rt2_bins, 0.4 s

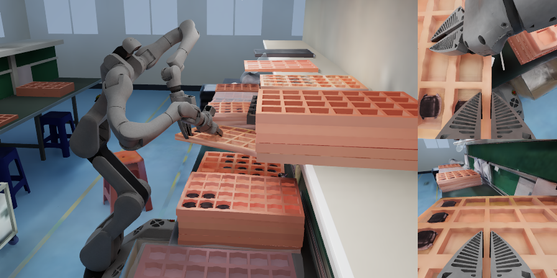R 456 50 271, 35 76 -55, 91 -42 -1, 14. L 294 -5 276, 25 -11 -96, -42 -91 0, 19. Camera 584 -1831 931, -9 93 -34, 100 10 0

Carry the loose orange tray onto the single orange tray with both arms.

0 139 157 108 127 128 157 254 147 139 109 128 128 157 255
